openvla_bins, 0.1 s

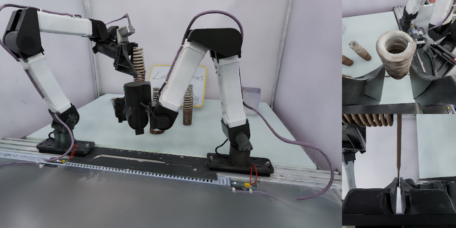R -186 -42 724, -34 -33 88, 0 94 35, 4. L -122 -162 795, 87 42 -26, -40 30 -86, 48. Camera 403, 0 -93 -36

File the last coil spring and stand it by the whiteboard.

128 126 125 128 126 129 0 128 128 128 128 128 128 11
